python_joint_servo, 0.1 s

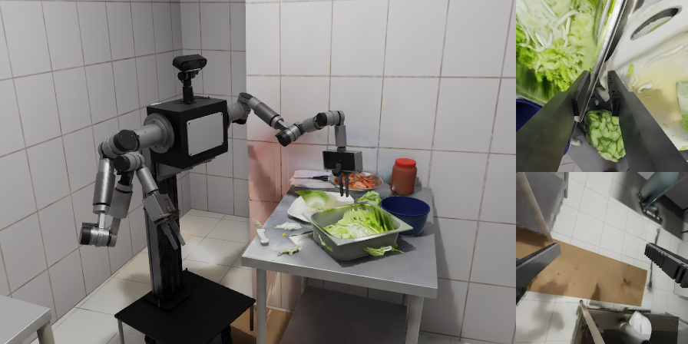R joints 118 -58 -72 -141 44 132 -19, 402 -414 118, 59 -4 -80, 46 -80 38, 92. L joints -158 -101 119 -47 -22 102 71, 697 226 147, 17 -6 -98, -96 20 -18, 19. Torso joints 651. Base. Camera 1372 -1350 851, -54 77 -34, 82 57 0
right.servo_j([2.058, -1.007, -1.262, -2.466, 0.776, 2.309, -0.327])
right.gripper.move(0.092)
left.servo_j([-2.760, -1.765, 2.077, -0.828, -0.393, 1.781, 1.244])
left.gripper.move(0.019)
torso.move(0.651)
base.move(0.000, 0.000, 0.000)

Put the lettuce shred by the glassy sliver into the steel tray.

left.servo_j([-2.695, -1.707, 2.076, -0.900, -0.414, 1.889, 1.297])
